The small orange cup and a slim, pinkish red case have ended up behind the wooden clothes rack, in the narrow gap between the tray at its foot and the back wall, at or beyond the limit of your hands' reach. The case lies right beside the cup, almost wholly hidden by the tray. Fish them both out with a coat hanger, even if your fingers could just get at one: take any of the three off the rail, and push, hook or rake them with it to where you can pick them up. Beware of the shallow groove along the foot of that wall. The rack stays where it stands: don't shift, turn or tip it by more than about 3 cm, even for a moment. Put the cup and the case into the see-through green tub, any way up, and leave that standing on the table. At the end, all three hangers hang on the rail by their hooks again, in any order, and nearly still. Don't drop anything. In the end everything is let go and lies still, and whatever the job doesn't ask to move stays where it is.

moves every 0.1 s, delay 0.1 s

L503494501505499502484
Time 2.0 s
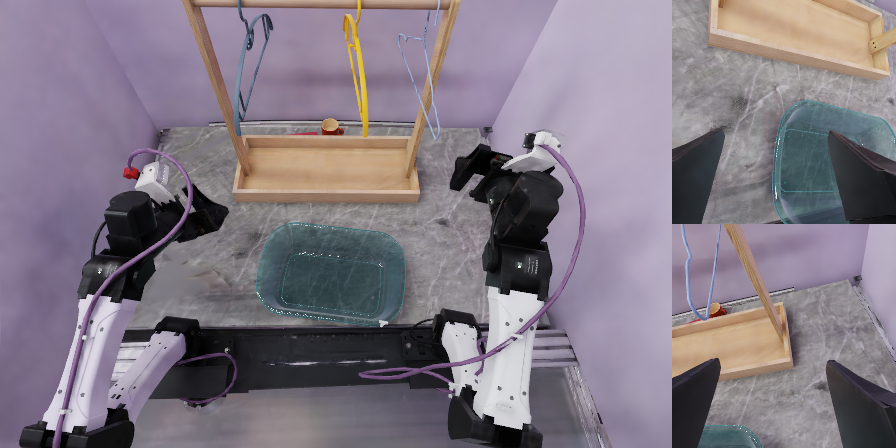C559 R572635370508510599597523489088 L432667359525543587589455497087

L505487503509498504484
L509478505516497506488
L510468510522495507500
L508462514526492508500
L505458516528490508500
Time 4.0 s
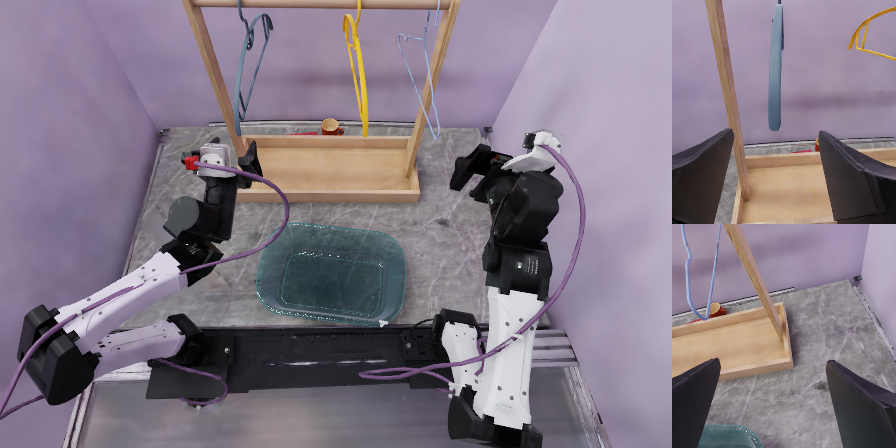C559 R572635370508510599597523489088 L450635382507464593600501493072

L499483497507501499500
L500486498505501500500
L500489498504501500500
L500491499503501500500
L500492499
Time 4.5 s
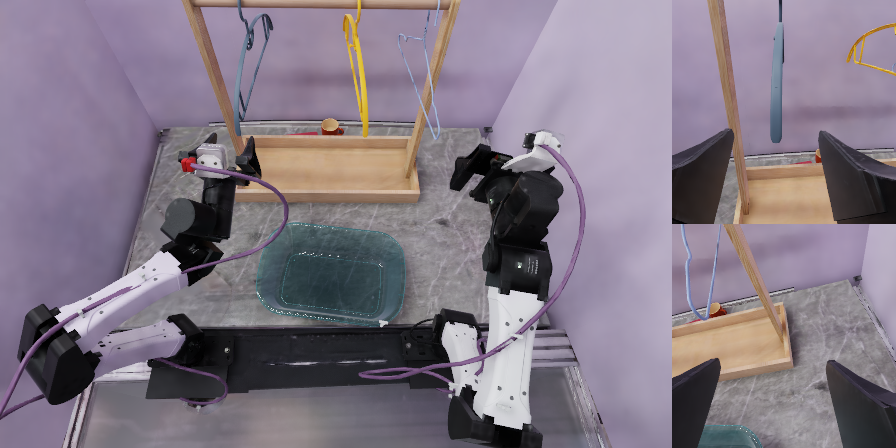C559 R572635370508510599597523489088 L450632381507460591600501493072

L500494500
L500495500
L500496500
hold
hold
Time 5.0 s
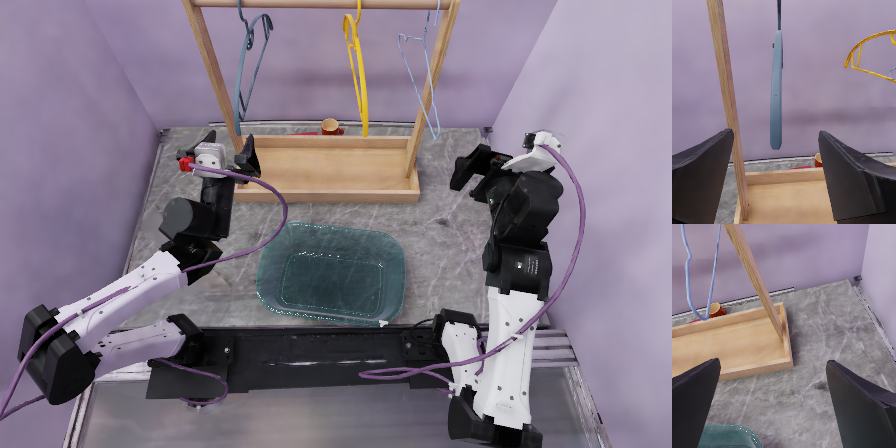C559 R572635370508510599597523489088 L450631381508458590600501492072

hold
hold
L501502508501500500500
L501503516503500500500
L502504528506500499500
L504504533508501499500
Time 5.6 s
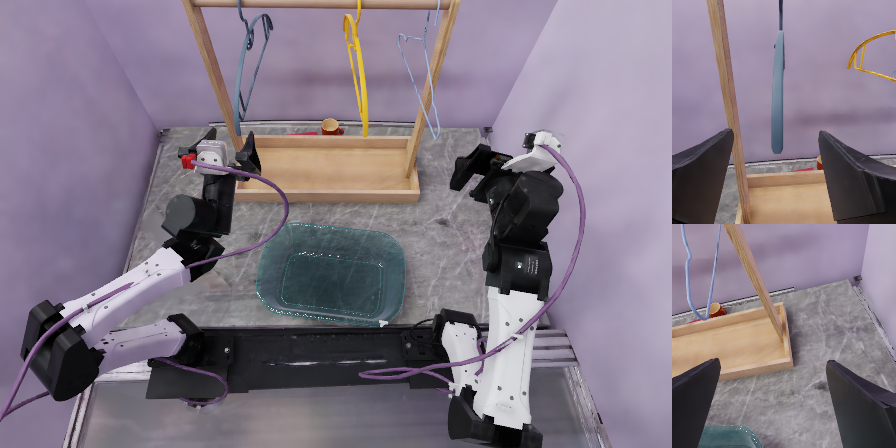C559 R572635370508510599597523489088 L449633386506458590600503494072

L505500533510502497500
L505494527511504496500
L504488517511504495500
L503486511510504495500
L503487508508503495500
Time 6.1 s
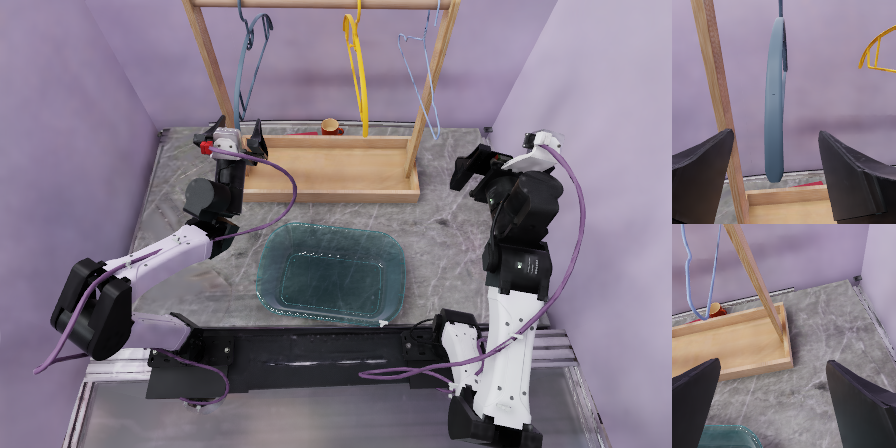C559 R572635370508510599597523489088 L451636399507452587600504494072

L502491509506503496500
L501495508504502497500
L501498507502502497500
L502498506502502497500
L502499507501502498500
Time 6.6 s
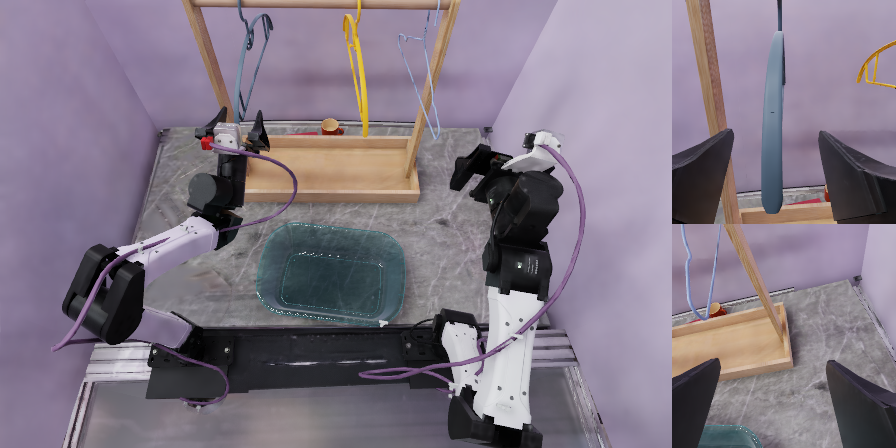C559 R572635370508510599597523489088 L451635403507448585600502493072

L501499506
L501501505
L501501505
L501501504500501498484
L501501503500501498484
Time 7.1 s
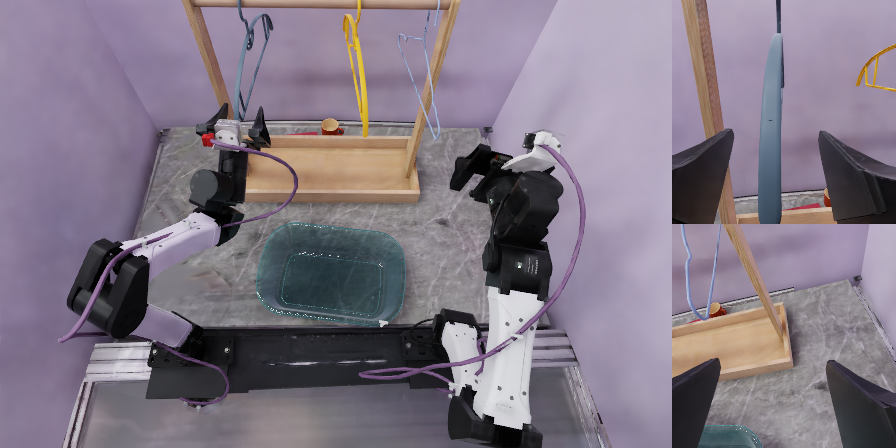C559 R572635370508510599597523489088 L451635405507447585600503493068

L501501500500501498488
L500499499
hold
hold
L500500499500501498486
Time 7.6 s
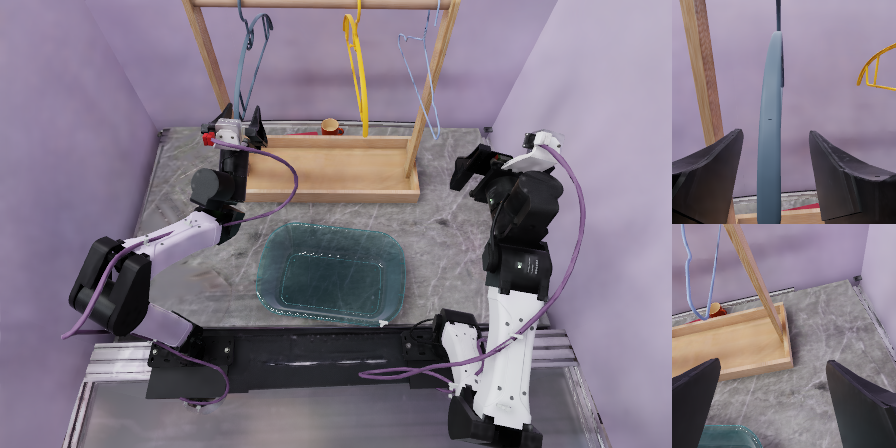C559 R572635370508510599597523489088 L451635405507447585600502493056

L500500499500501499486
L500500500500500499489
hold
hold
hold
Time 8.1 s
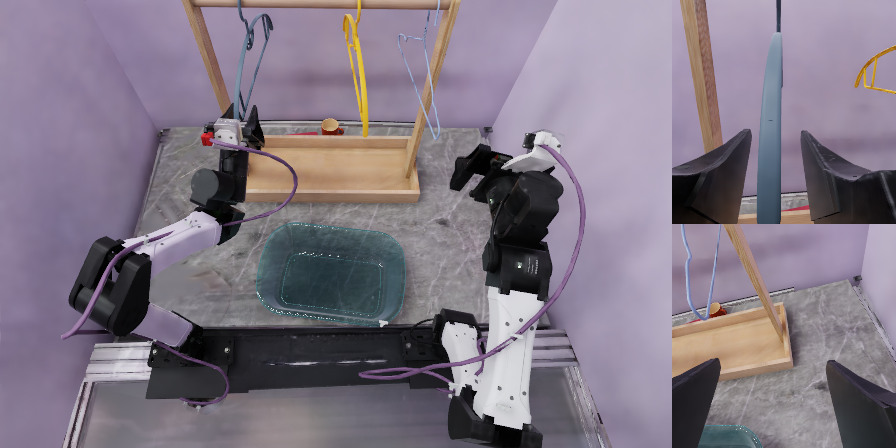C559 R572635370508510599597523489088 L452635405507447585600501492042

L500501500500500500460
L500501500500500500460
L500501500500500500470
L500501500500500500495
L500501500500500501495
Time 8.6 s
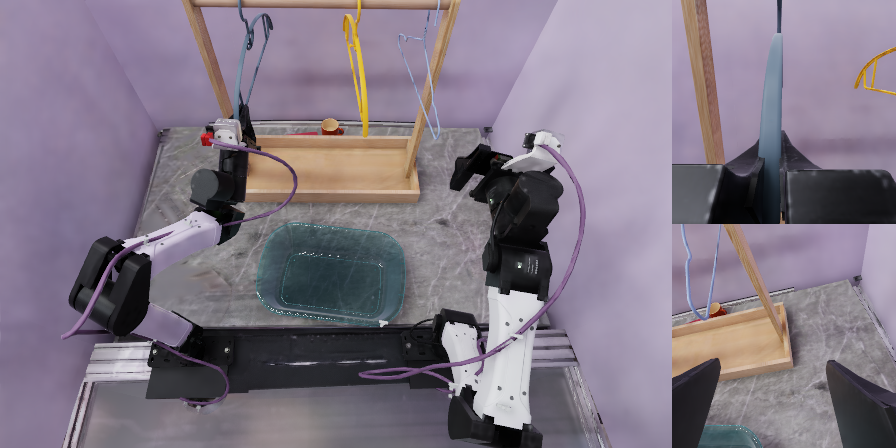C559 R572635370508510599597523489088 L452635405507447584600500492006

L500501500500500501495
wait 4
L501496500501500500495
L501491499502500499495
L505487498503501498495
L509483496504502498495
L511482495504503498495
L512484494503503498495
L511488494502503499495
L510491495502503499495
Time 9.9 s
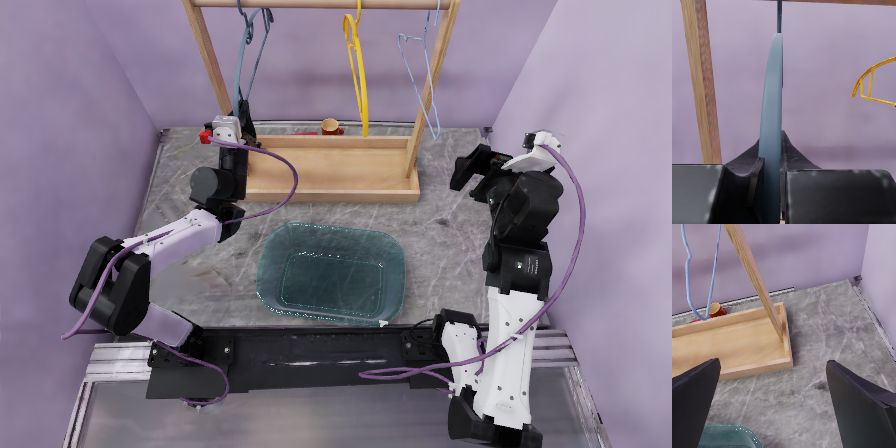C559 R572635370508510599597523489088 L453631405507444583600499491006

L506493496
L506493497
L506493497
L506493497
L505494497
L504496498
L502498499
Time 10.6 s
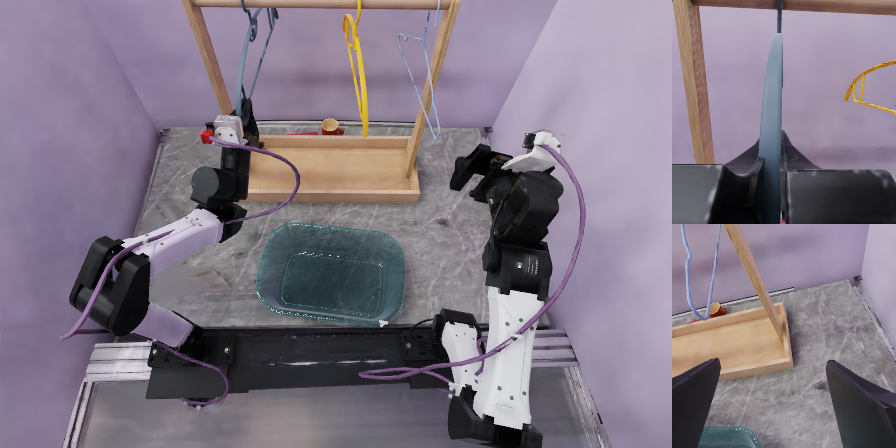C559 R572635370508510599597523489088 L454630404508443582599499489006

hold
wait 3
L504497496500501500495
L507495493501502499495
L514492488502505499495
L518489484502506498495
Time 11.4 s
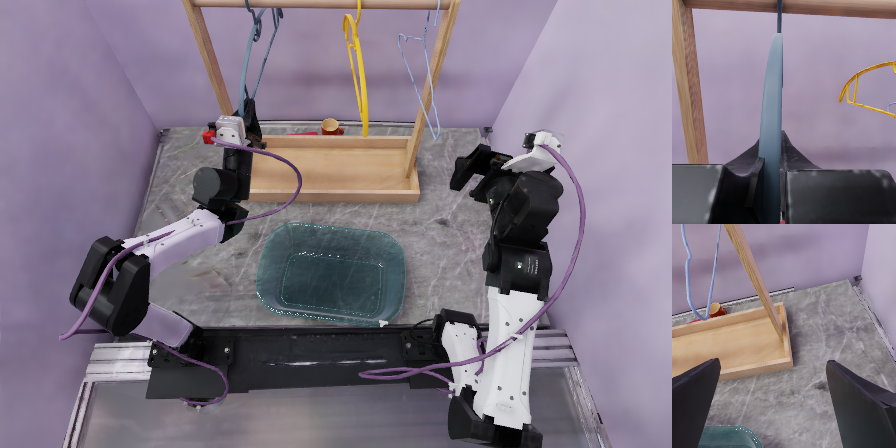C559 R572635370508510599597523489088 L457629403510443582599499486006

L520488481502507498495
L522487479503508498495
L514491475501505499495
L506497472
L499504467496500501495
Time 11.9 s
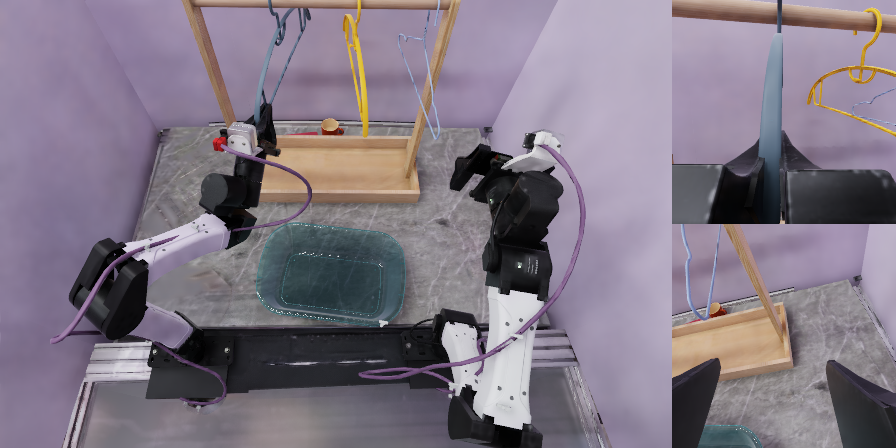C559 R572635370508510599597523489088 L467626395518441578597497475006

L494515464491497503495
L492527474483496506495
L491535486477495510495
L489545508474495514495
L489555524472496518495
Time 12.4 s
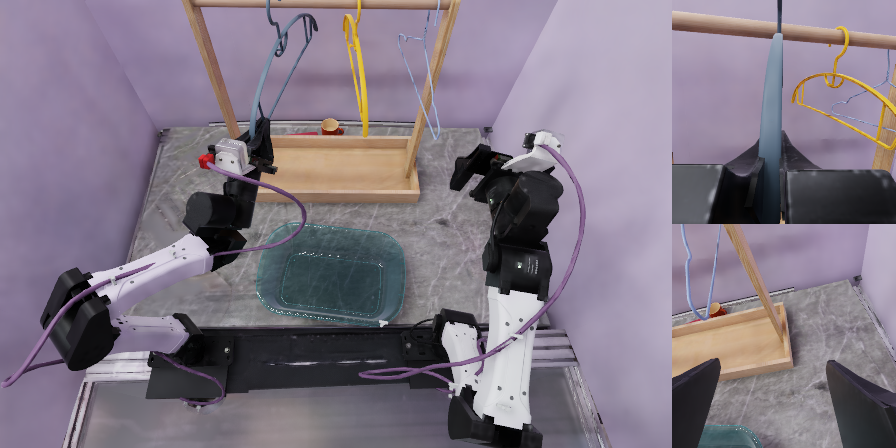C559 R572635370508510599597523489088 L465624382520448583596496474006

L492559535472498519495
L492556540473499519495
L495547539476502518495
L499543539478504518495
L503541540480506519495
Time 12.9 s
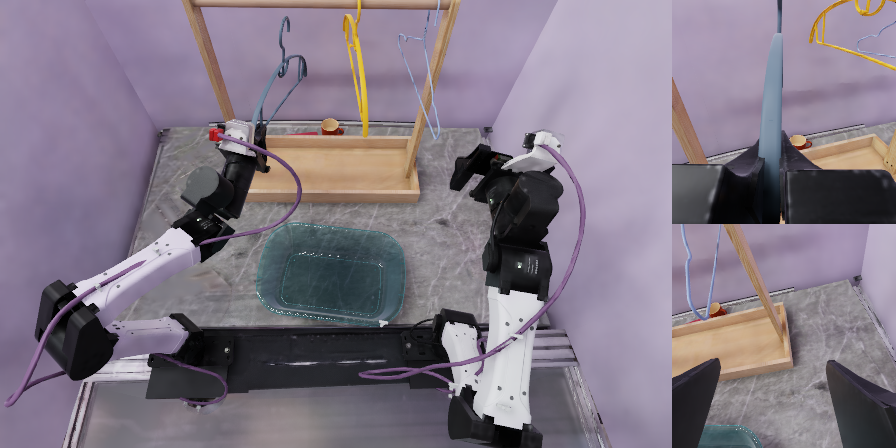C559 R572635370508510599597523489088 L462637394527475593596509475006

L504538540481508520495
L506532540483509521495
L507527539485510521495
L508524539486510522495
L509525538487510522495
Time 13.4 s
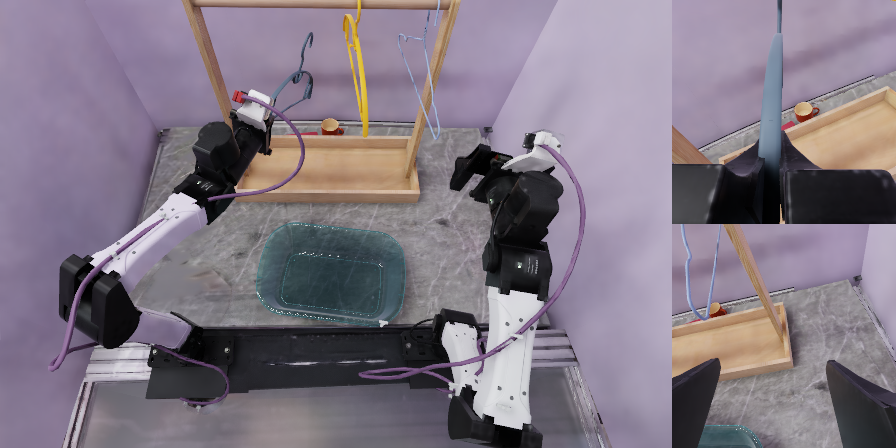C559 R572635370508510599597523489088 L466644410539499592590523462006

L511526537487510522495
L512527536488509522495
L516526532488508520495
L519524529489507518495
L521521523491505515495
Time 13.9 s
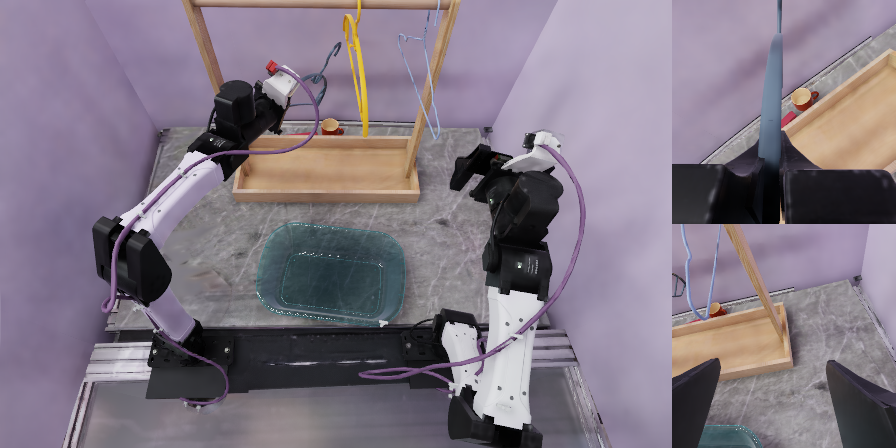C559 R572635370508510599597523489088 L474648425548518586578536449006

L521518518492504512495
L520516511493503510495
L519513507494502508495
L515511505495501506495
L510510506496500506495
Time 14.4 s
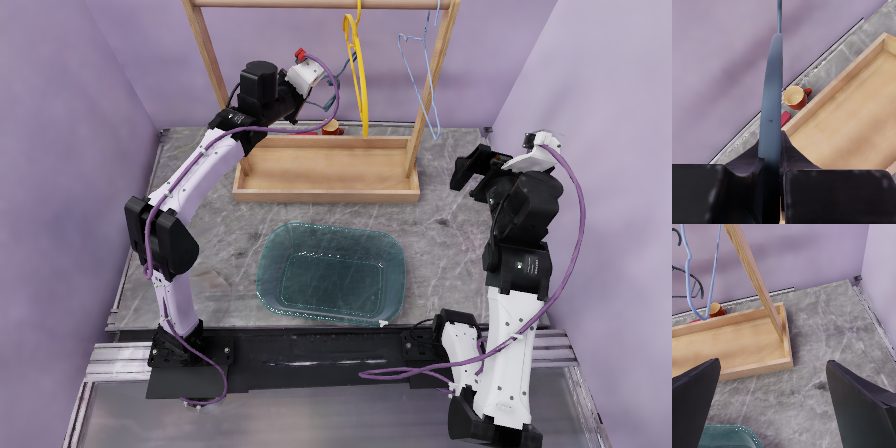C559 R572635370508510599597523489088 L483650431551528581572539442006

L507510506497499505495
L504510506497498505495
L503510505498498504495
L503509506498498504495
L503508506498498504495
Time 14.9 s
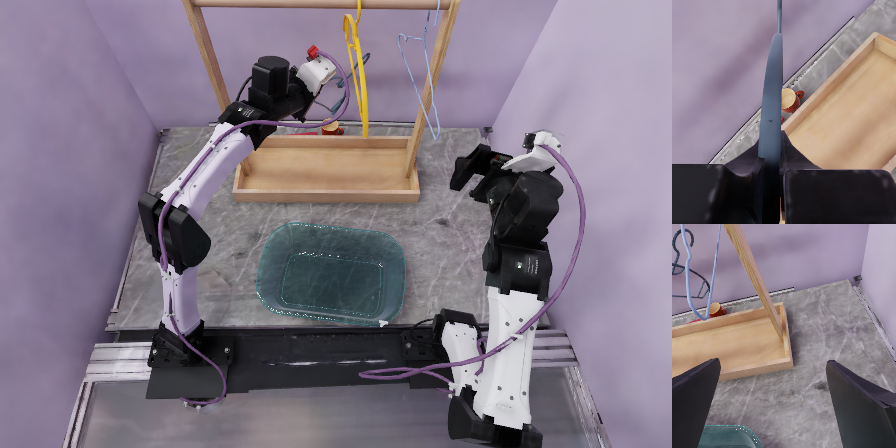C559 R572635370508510599597523489088 L488650432552531579569538439006

L503506507499497504495
L500507505499497504495
L497509504499497504495
L494508503499497504495
L493506504499497503495
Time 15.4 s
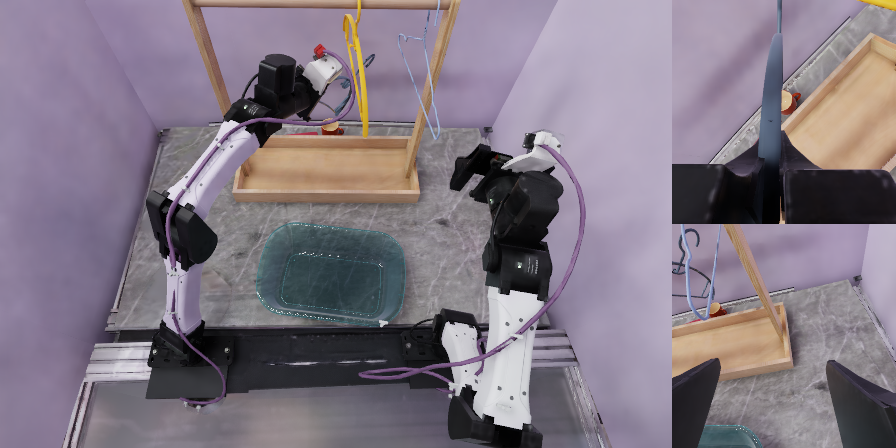C559 R572635370508510599597523489088 L490651432553532579569539438006

L494506505500497503495
L494505505500497503495
L494506505500497502495
L495505504500497502495
L496503502
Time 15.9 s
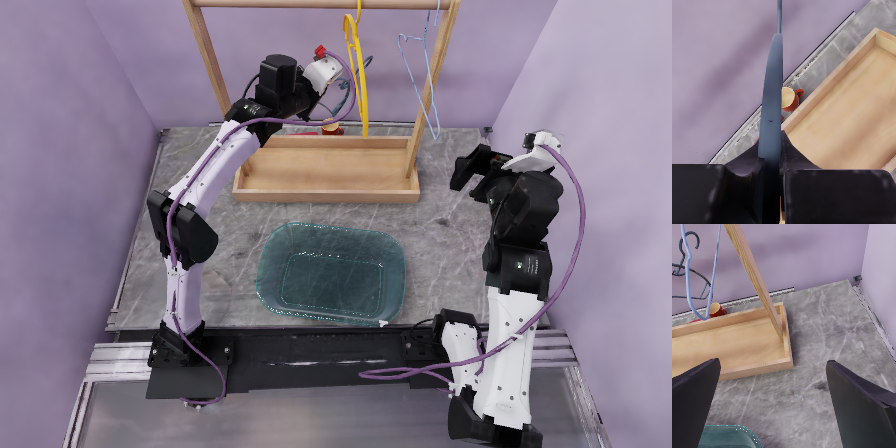C559 R572635370508510599597523489088 L489652433550533580569540440006

L498501501
hold
hold
hold
hold
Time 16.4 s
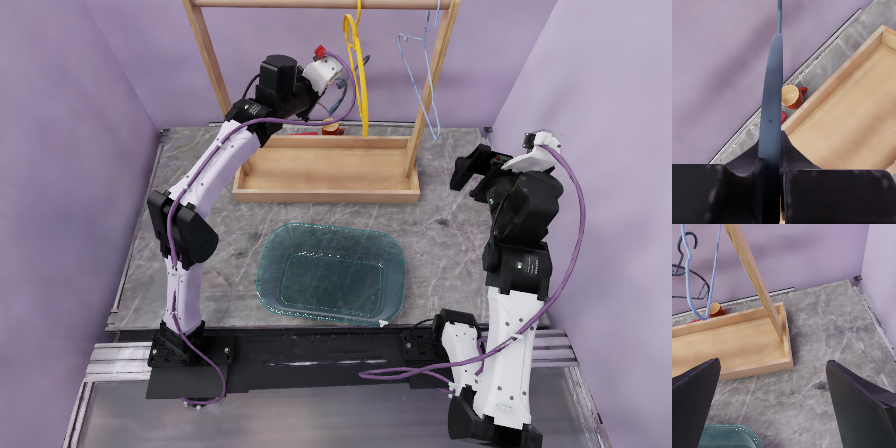C559 R572635370508510599597523489088 L488652433549533581570541441006

L500506501498500500495
L500511503
L500518505496500500495
L500522506495499500495
L500521505495499500495
L500521505495499500495
L499518504496499500495
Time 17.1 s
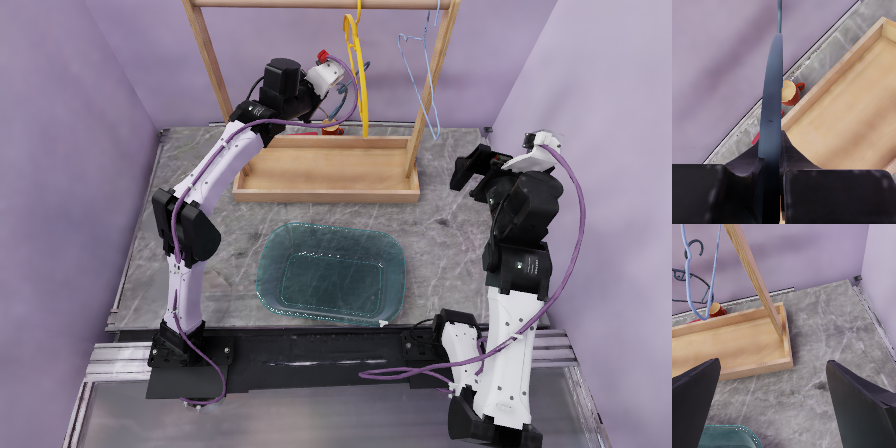C559 R572635370508510599597523489088 L489657435548537579569540440006

L499516503496499499495
L499516503496498499495
L499516503496498499495
L498517503495496498495
L498517503494493498495
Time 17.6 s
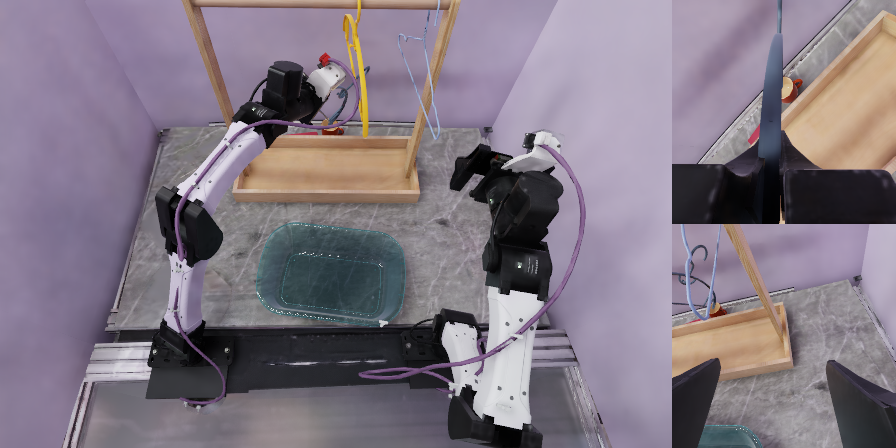C559 R572635370508510599597523489088 L489660436548538579569539439006

L497515502495492497495
L496513502495492497495
L497508501497494498495
L499506500497496498495
L500505499498498498495
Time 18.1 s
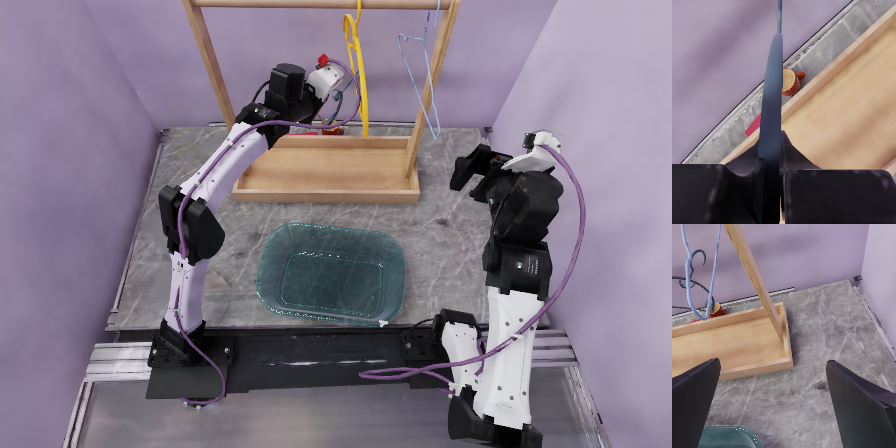C559 R572635370508510599597523489088 L488662437542540581574537443006

L501505499498499498495
L501505499
L501505499
L501504499
hold
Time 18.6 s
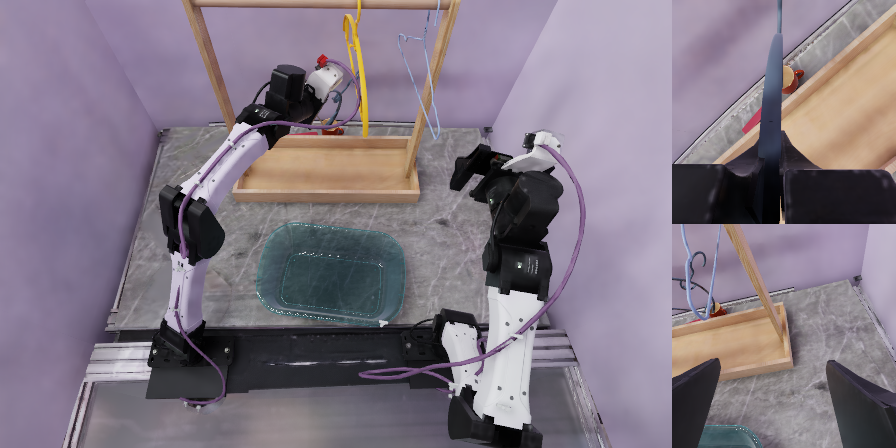C559 R572635370508510599597523489088 L488664437542541581575535444006

hold
hold
L499499498500497500495
L498499498500495500495
L496499497499491500495
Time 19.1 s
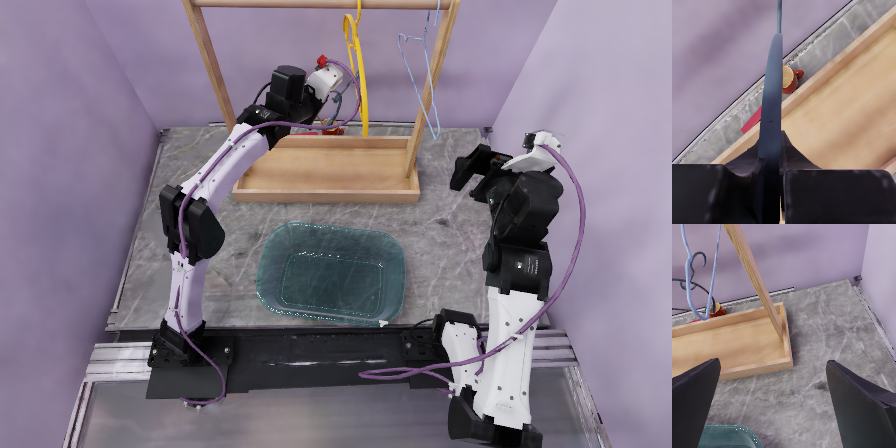C559 R572635370508510599597523489088 L488664437541541582576534445006

L493500496499489501495
L490500497499486501495
L486500497499485502495
L480501498499483502495
L475501499499482503495
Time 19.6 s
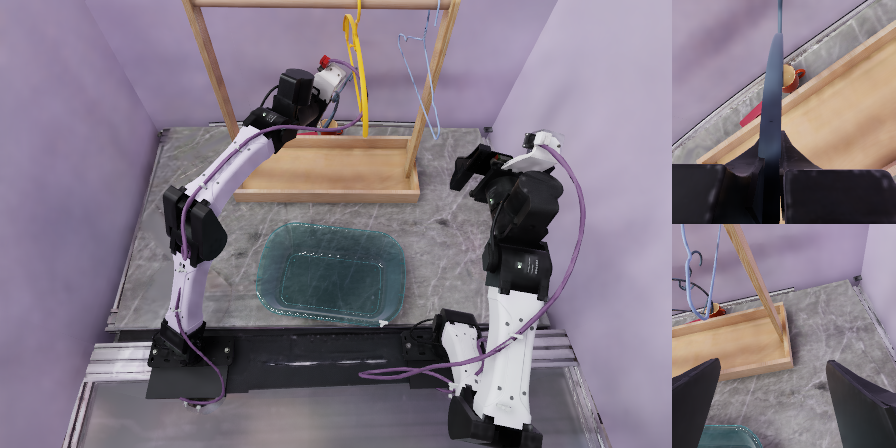C559 R572635370508510599597523489088 L489664436532540586582533454006

L470502500499480504495
L466502500499479505495
L462502500499478506495
L459503501499478507495
L457503500498478508495
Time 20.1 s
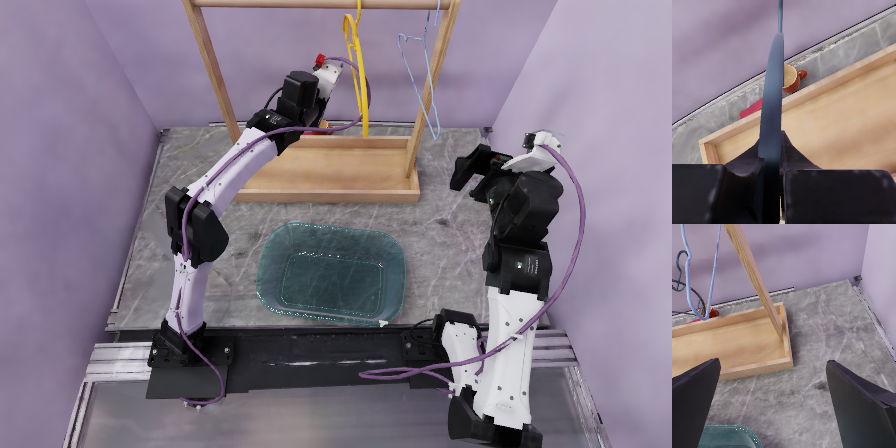C559 R572635370508510599597523489088 L484664436518539590590531468006

L456503499498478508495
L456504498498479508495
L455504498498479508495
L454504498497479509495
L452504498497480509495
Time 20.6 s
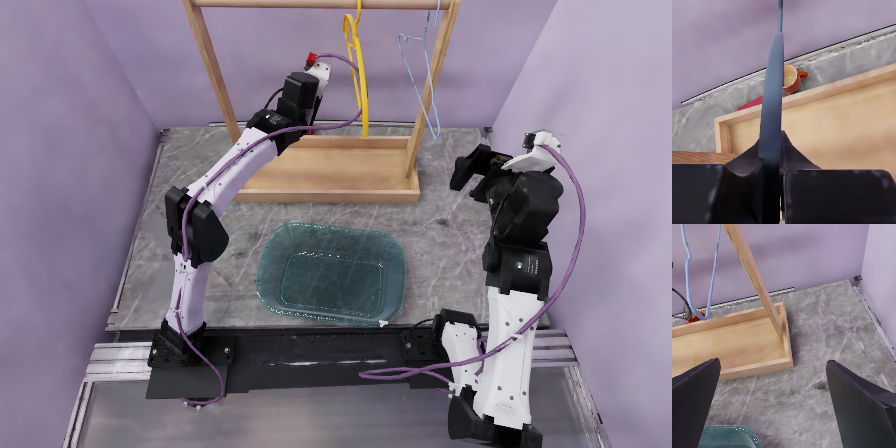C559 R572635370508510599597523489088 L478664436503539592594531484006

L449504499497480509495
L445505501497480509495
L441505502496480509495
L438505503496480510495
L437505503496480510495
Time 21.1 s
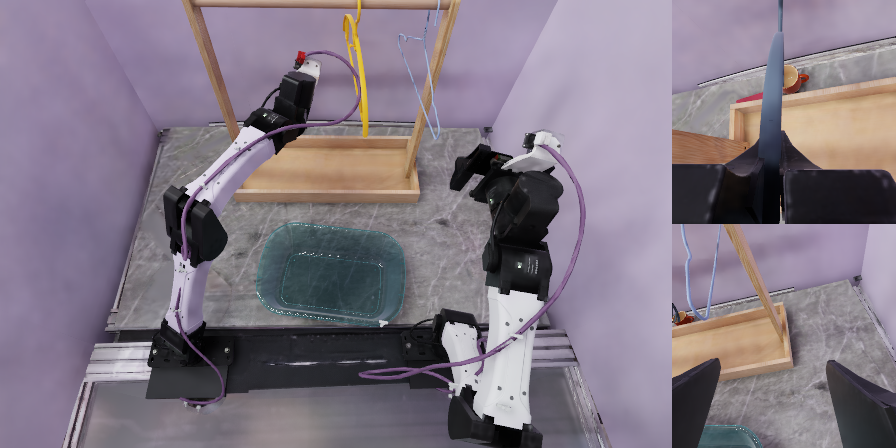C559 R572635370508510599597523489088 L469665438490539592595531497006

L439505502496481510494
L450505500496485510494
L454506499496485510494
L458506498496485510494
L463506498496486509495
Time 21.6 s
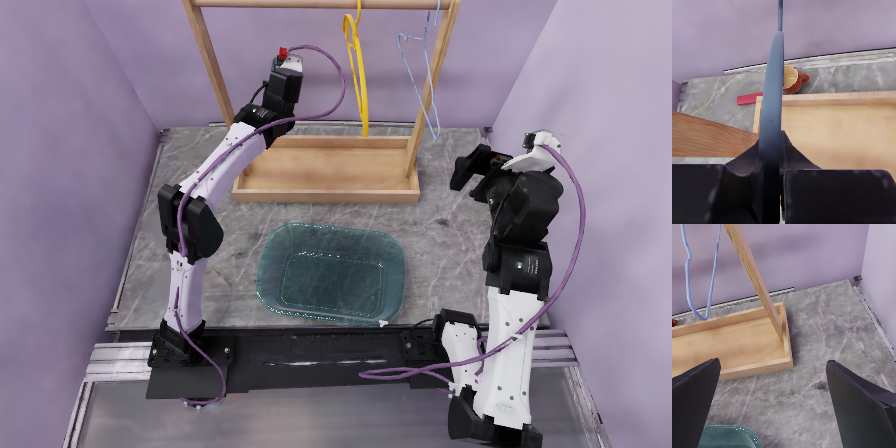C559 R572635370508510599597523489088 L459665439478538590594533509006

L464509499497484510495
L464511500498482511495
L466509499498483511494
L468509499498483512494
L472509499499483513494
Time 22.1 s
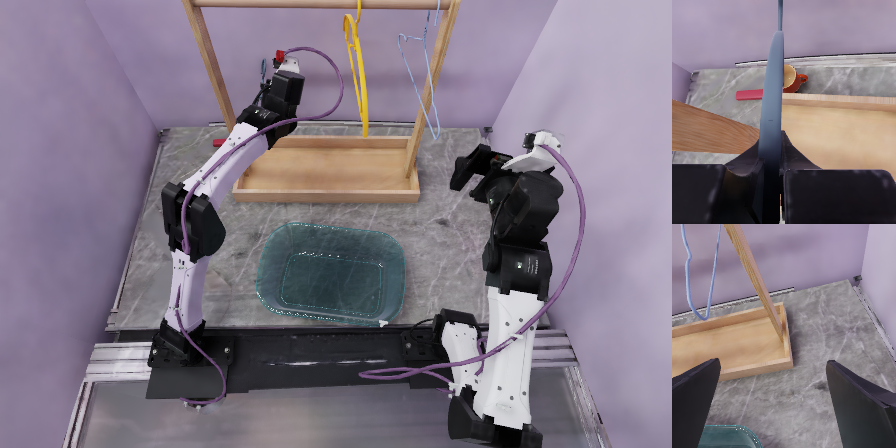C559 R572635370508510599597523489088 L456668441469537588592535519006

L474509499499483513494
L477509498499483513494
L479508498498484512494
L480504496498487511494
L482501494497491509494
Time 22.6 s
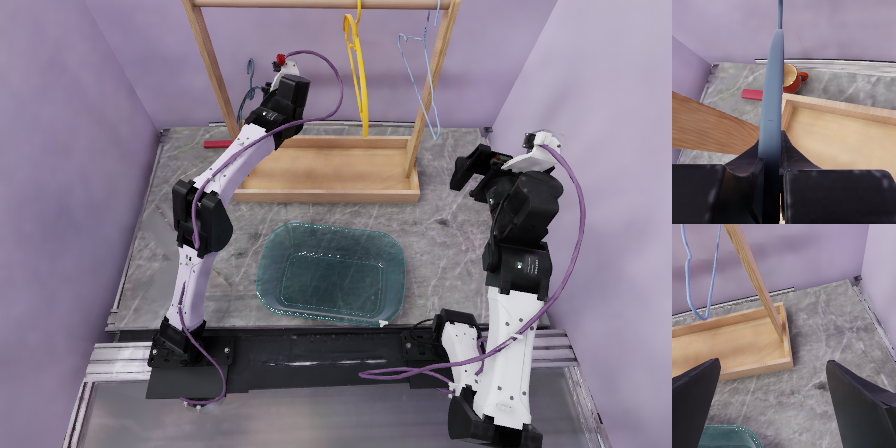C559 R572635370508510599597523489088 L453671443455532584586539531006

L484500491496493508494
L485499492496494507494
L486499492496495507494
L487499493496495507494
L488499493496496507494
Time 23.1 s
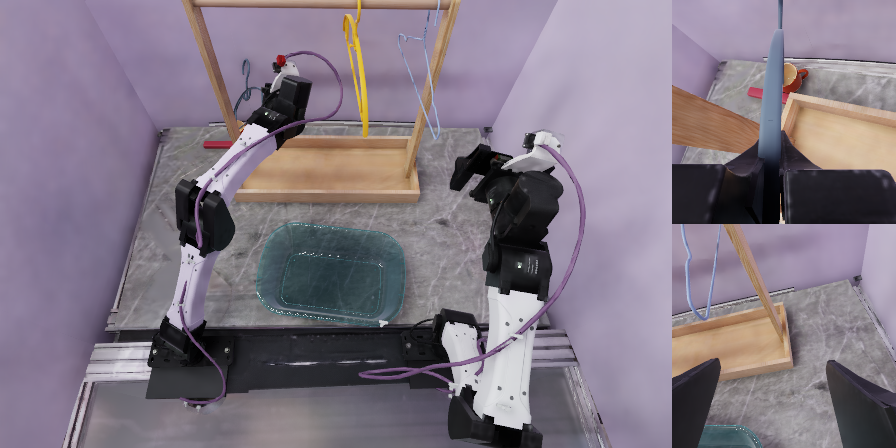C559 R572635370508510599597523489088 L451671442452531582585541534006

L490499495497497505494
L493500497498498504494
L496500499
hold
hold
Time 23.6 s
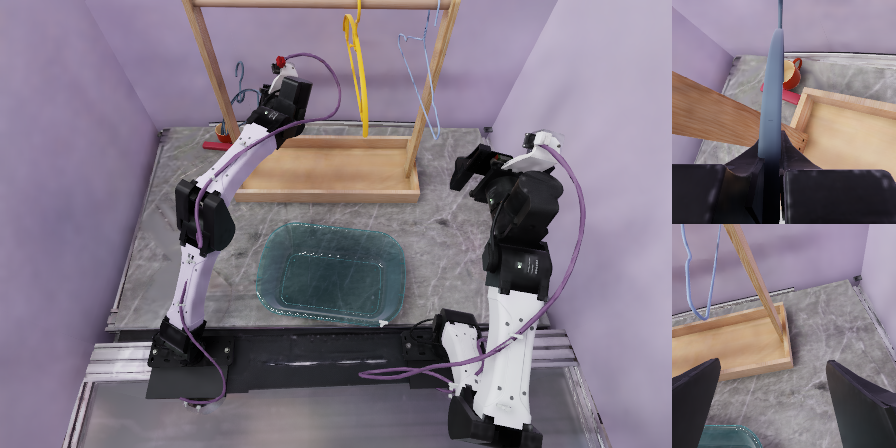C559 R572635370508510599597523489088 L449671441448531580581547535006

hold
L501499502
L501500502
L501499502
L502499501
L502499501
L502499501
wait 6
L502490499502501499494
L504481497504502498494
L507468493506503498494
L508456490508504497494
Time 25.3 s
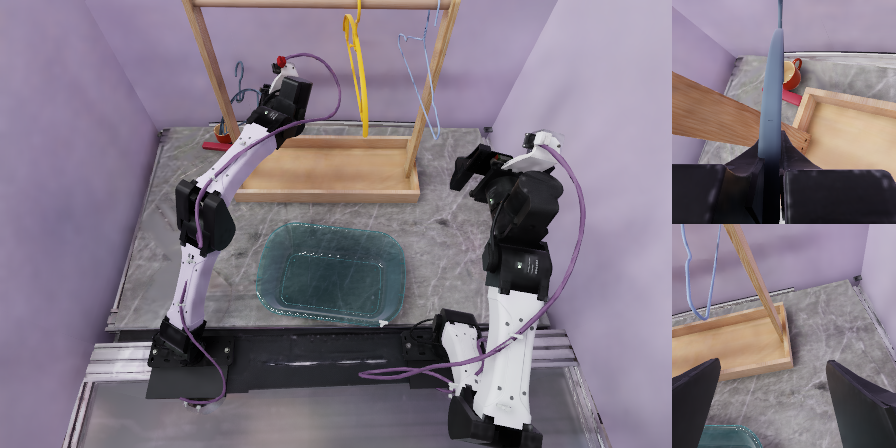C559 R572635370508510599597523489088 L449671441448531580581548535006

L516450483509505495494
L524445475511505492494
L531446468511505490494
L534450463511505489494
L534457461510504488494
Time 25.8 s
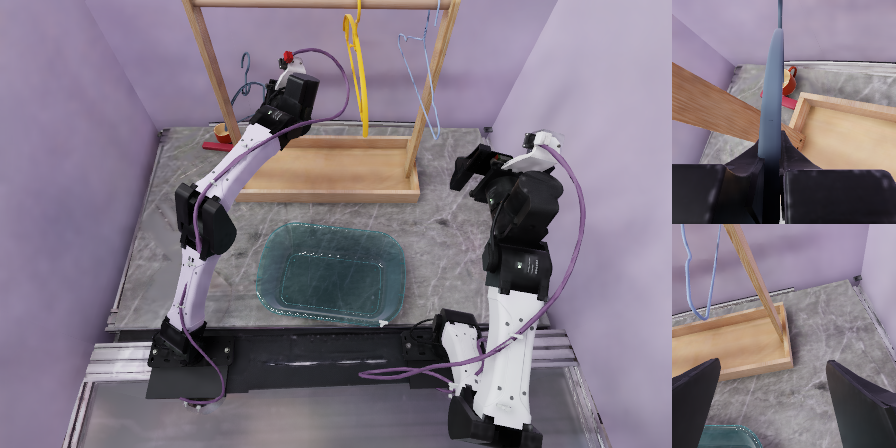C559 R572635370508510599597523489088 L457661435452526584583543534006

L532464461509503488494
L529470461507503488494
L527473461506503488494
L521473459506503488495
L515472457506503488495
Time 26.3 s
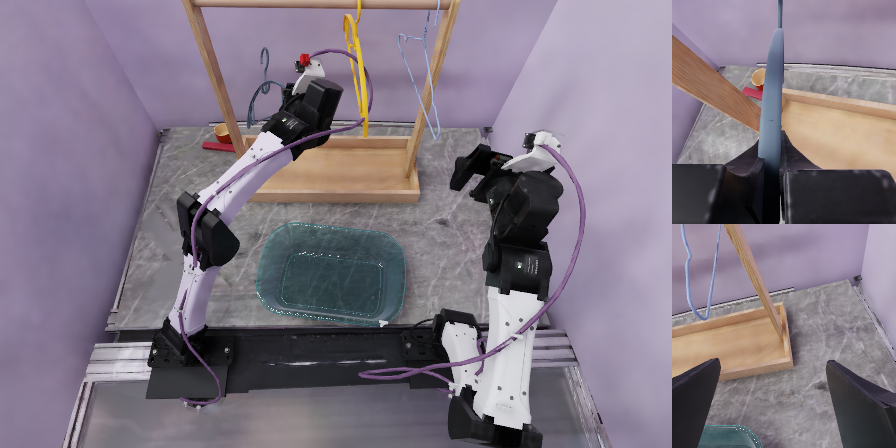C559 R572635370508510599597523489088 L471655424458525587588534533006

L506472454506503488494
L499476452505504489494
L492481451504504490494
L490485452503505490494
L488486453504505489494
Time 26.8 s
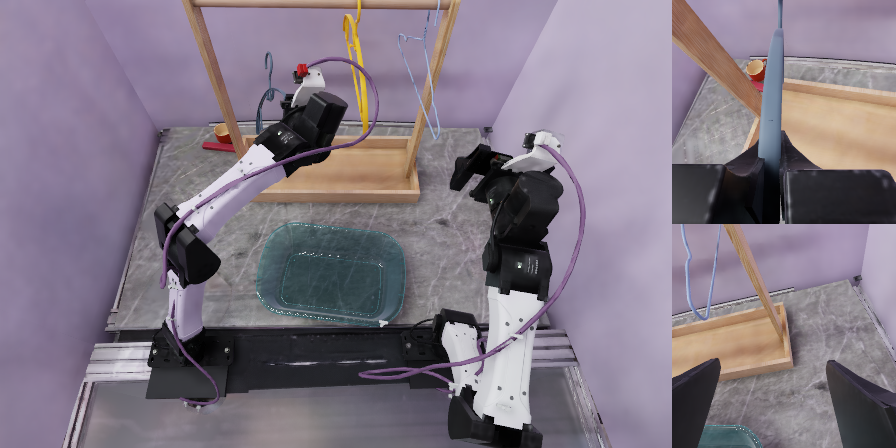C559 R572635370508510599597523489088 L471649408463524590591527530006

L487487454503505489495
L486489454503506489495
L486490454503506490494
L485494453502506491494
L486496454501506490495
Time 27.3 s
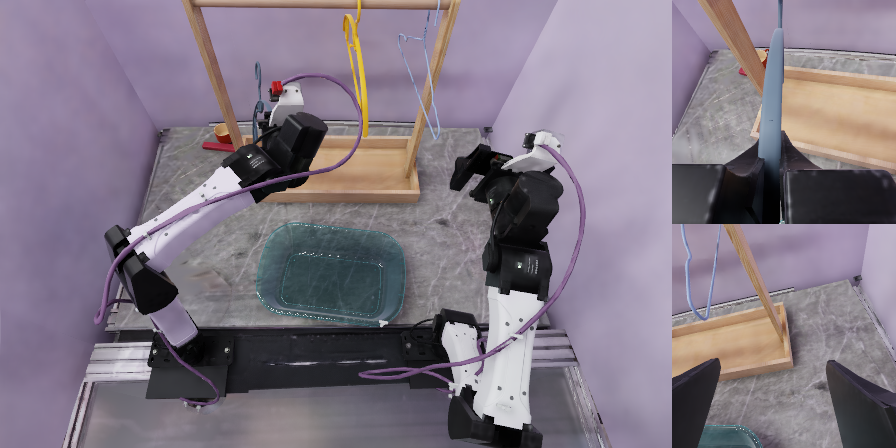C559 R572635370508510599597523489088 L465645392470524592595519526006

L486498454501506491494
L484501454499506492494
L482504454499506494495
L480505455498505495494
L475509460499504496495
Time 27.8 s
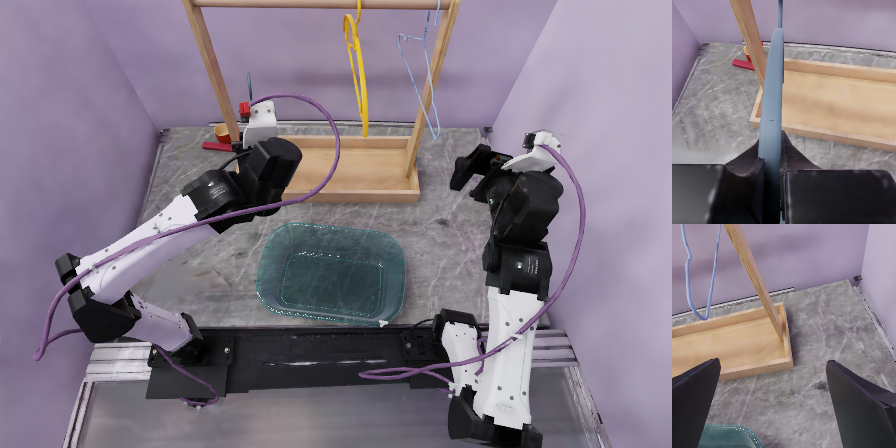C559 R572635370508510599597523489088 L459641376479524595598509520006

L472510464499502496495
L466514472499500497494
L464513477500498498495
L460516484501497499495
L457517489501495499495
